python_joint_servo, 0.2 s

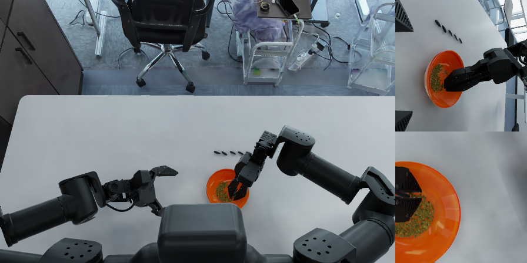R joints -45 -58 67 -109 -2 -11 88, 267 -137 30, -43 26 -87, 53 85 -1, 8. L joints -43 79 -82 -132 44 6 -17, 275 41 92, 17 -85 -50, -98 -19 0, 108. Camera 11 3 1150, 41 -1 -91, -2 -100 0
right.servo_j([-0.781, -1.006, 1.162, -1.897, -0.037, -0.191, 1.529])
right.gripper.move(0.008)
left.servo_j([-0.755, 1.371, -1.424, -2.310, 0.767, 0.103, -0.293])
left.gripper.move(0.108)

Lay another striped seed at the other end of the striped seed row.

right.servo_j([-0.790, -1.028, 1.148, -1.945, -0.062, -0.145, 1.535])
right.gripper.move(0.002)
left.gripper.move(0.107)
